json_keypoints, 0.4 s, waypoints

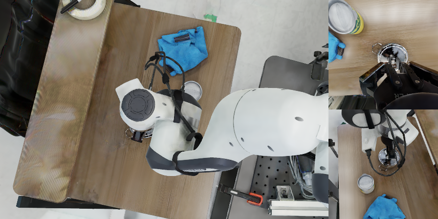R 640 31 53, 1 0 -100, -3 100 0, 17. Camera 551 118 1175, 4 -12 -99, -95 -30 0
{"arm": {"points": [639.0, 30.5, 173.0, 640.3, 12.4, 52.9, 639.2, 49.1, 53.0]}}

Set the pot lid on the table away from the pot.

{"arm": {"points": [630.3, 34.1, 210.1, 631.1, 24.3, 90.1, 630.4, 44.4, 90.1]}}
